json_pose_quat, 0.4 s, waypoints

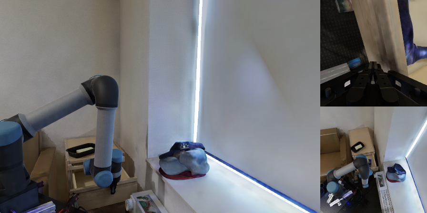R 512 -62 -109, 27 30 -91, 73 55 40, 1. Camera -384 -817 548, 88 45 -13, 45 -89 2
{"arm": {"position": [0.512, -0.062, -0.109], "rotation": [0.057, 0.428, 0.880, 0.200], "gripper": 0.001}}

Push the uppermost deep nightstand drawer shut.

{"arm": {"position": [0.531, -0.036, -0.112], "rotation": [0.060, 0.431, 0.877, 0.207], "gripper": 0.000}}
